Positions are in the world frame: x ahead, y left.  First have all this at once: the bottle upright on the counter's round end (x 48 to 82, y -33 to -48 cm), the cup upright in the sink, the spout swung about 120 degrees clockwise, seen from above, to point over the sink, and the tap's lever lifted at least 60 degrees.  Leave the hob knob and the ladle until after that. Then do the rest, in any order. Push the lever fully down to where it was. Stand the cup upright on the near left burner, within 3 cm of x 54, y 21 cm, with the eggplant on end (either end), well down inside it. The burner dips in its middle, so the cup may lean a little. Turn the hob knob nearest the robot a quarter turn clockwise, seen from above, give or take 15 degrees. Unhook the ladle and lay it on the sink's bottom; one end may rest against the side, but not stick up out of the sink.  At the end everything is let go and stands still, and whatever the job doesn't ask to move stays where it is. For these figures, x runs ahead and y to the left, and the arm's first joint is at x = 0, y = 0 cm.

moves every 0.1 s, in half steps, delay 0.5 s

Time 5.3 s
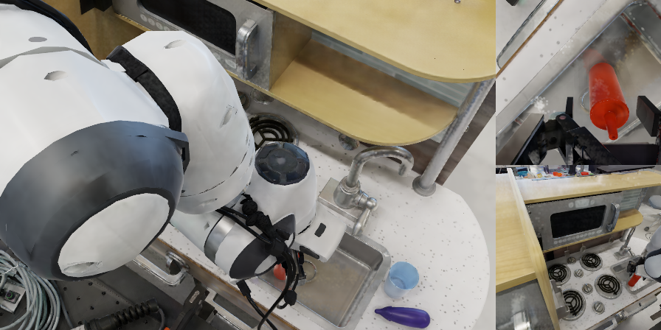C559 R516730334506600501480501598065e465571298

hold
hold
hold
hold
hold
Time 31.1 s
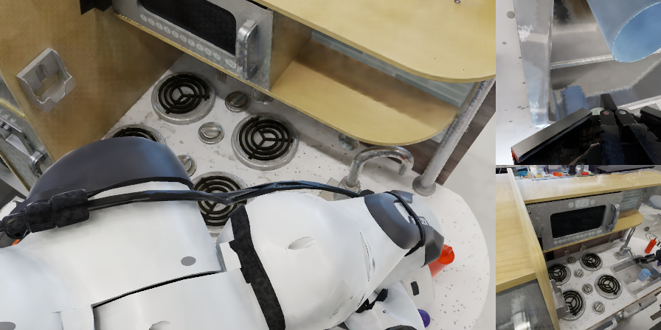C559 R545728341502575566413469538000e482587274

R502504504
hold
hold
hold
hold
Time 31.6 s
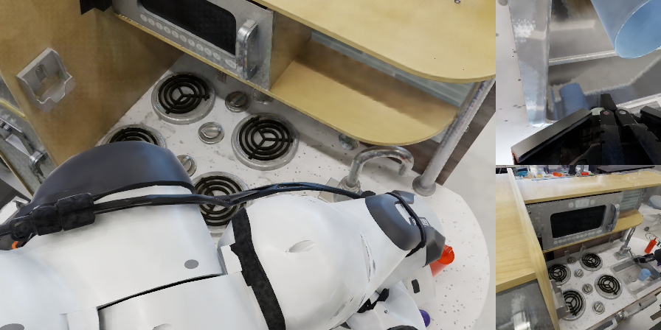C559 R545729343502574568413468537000e482588274

hold
hold
hold
hold
hold
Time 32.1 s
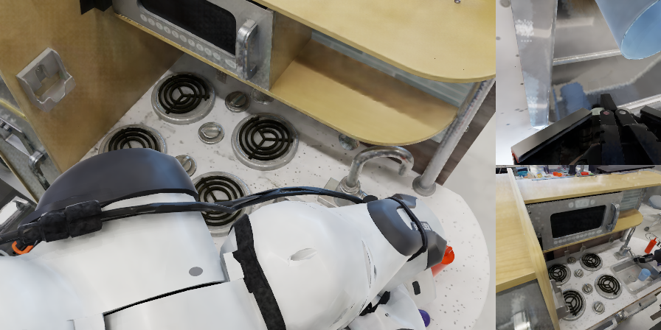C559 R546729343502573568413468537000e482589273

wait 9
R500492504
R504486509
R504486509
R503490506
R501480505
R501470503
R499458502
R502448501
R504440505
R507434509
R508436514
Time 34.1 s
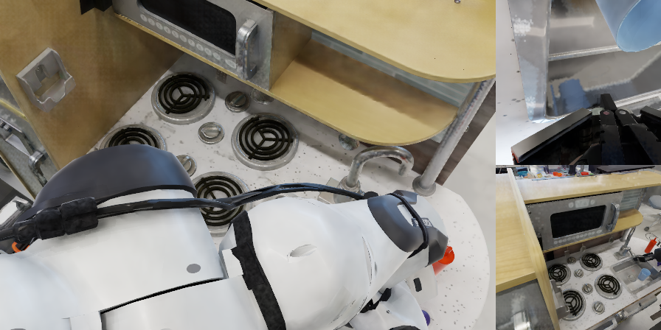C559 R546727344502573568412468536000e482587273

R505444515
R505452519
R506460522497502505500
R502474515497500505500
R499488509497500505500
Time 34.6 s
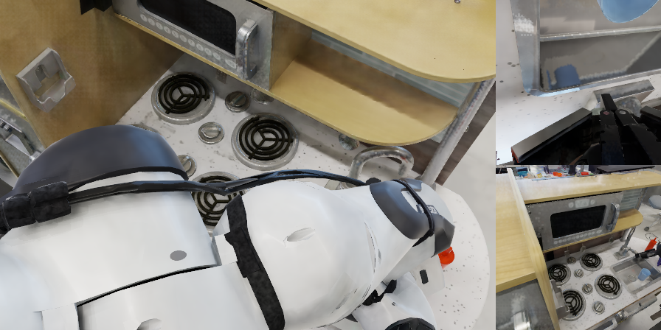C559 R547718345503573569412469536000e481581273

R497498501497500505500
R496504495497502505500
R497504494497502505500
R499502495497502505500
R500502496
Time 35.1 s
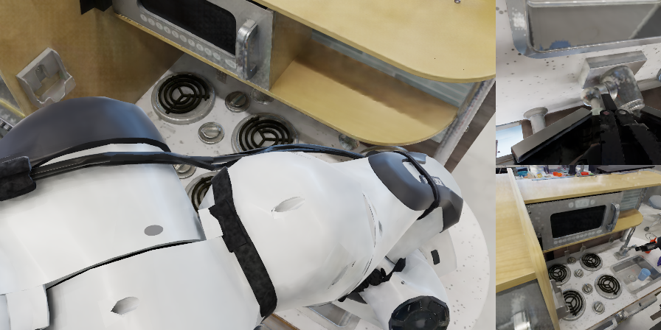C559 R549710349503572569412469536000e480576274

hold
hold
hold
hold
R501492482
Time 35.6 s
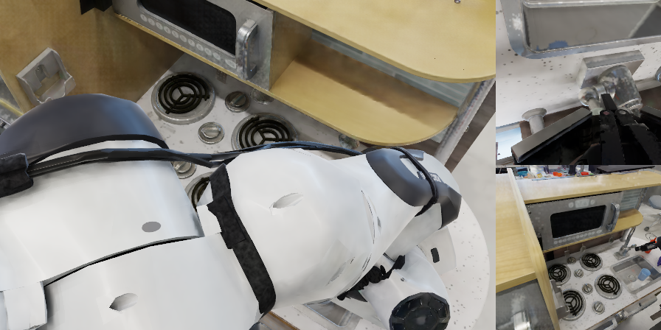C559 R549711348502573568413468537000e479576274

R500486461
R524458459500500500514
R547432467500498500513
R562414493503490495521
R570410516506480490513
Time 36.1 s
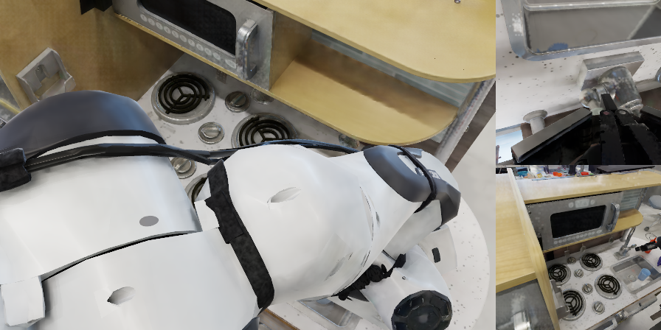C559 R549711348502573568413468537000e479575275

R560430533510470483517
R547456539511464478509
R535480539512460477508
R530492539511456474500
R532500540512454472506
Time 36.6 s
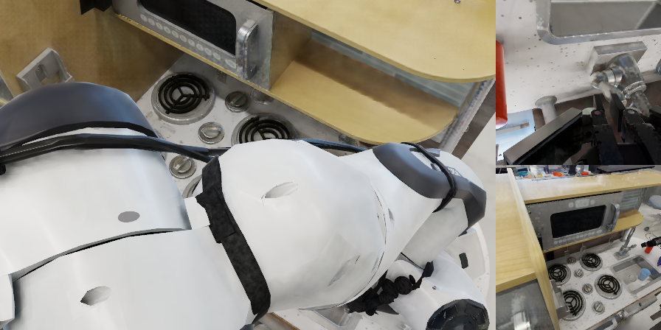C559 R556700343500574568411469533021e478571273

R535502539515454471500
R538504541515454471506
R541502541516454470500
R541502541516456470500
R542502539515458471500
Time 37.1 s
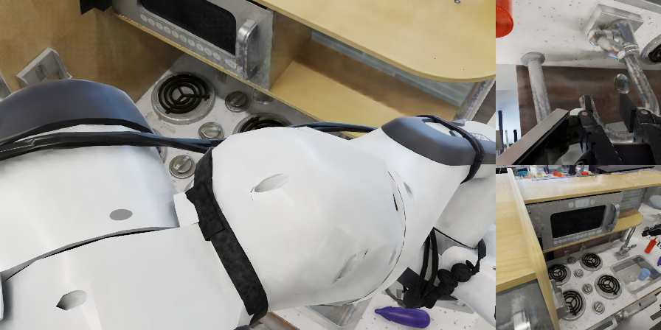C559 R560690350490571570403478508033e479571273

R537508531513472478500
R533514522511484486500
R528518512509492489500
R524518507508494491500
R523516504508496491500
